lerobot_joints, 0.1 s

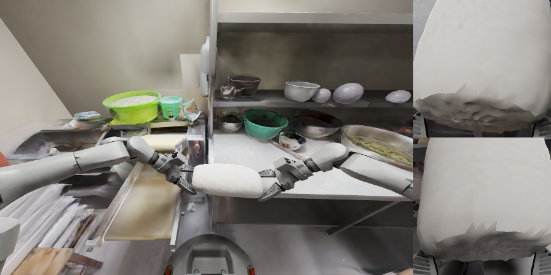R joints -65 -78 0 -107 29 -9 66, 395 -233 57, 8 65 -75, 99 -11 1, 119. L joints 13 76 57 -120 -35 24 -48, 423 87 59, 6 -66 -75, -100 -6 -3, 120. Base. Camera 56 26 613, 81 0 -59, 0 -100 1
{"right_j1.pos": -65.2, "right_j2.pos": -77.6, "right_j3.pos": 0.2, "right_j4.pos": -106.5, "right_j5.pos": 29.0, "right_j6.pos": -8.7, "right_j7.pos": 65.7, "right_grip.pos": 99, "left_j1.pos": 12.6, "left_j2.pos": 75.7, "left_j3.pos": 56.6, "left_j4.pos": -120.4, "left_j5.pos": -35.0, "left_j6.pos": 23.9, "left_j7.pos": -47.7, "left_grip.pos": 100, "forward.pos": 0.0, "left.pos": 0.0, "turn_left.pos": 0.0}

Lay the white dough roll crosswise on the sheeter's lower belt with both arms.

{"right_j1.pos": -64.0, "right_j2.pos": -75.4, "right_j3.pos": 0.0, "right_j4.pos": -108.5, "right_j5.pos": 27.1, "right_j6.pos": -11.8, "right_j7.pos": 66.6, "right_grip.pos": 97, "left_j1.pos": 13.3, "left_j2.pos": 76.8, "left_j3.pos": 56.4, "left_j4.pos": -119.7, "left_j5.pos": -35.0, "left_j6.pos": 22.7, "left_j7.pos": -48.6, "left_grip.pos": 97, "forward.pos": 0.1, "left.pos": 0.0, "turn_left.pos": 0.0}
